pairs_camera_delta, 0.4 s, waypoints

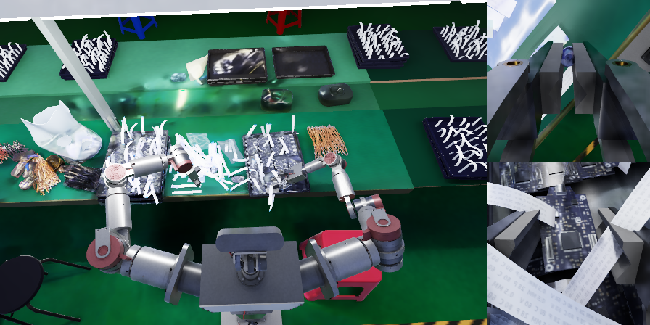R 160 114 1470, -71 38 59, 14 -75 65, 40. L -250 112 1443, 10 46 88, 64 65 -41, 7. Camera 1344, -2 -52 -85

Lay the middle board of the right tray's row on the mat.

R: position x=-1 y=-18 z=-33 rotation rx=+0.1 ry=-0.1 rz=+0.1 grip=-13 | L: position x=+0 y=+0 z=+0 rotation rx=+0.0 ry=-0.1 rz=-0.1 grip=-7
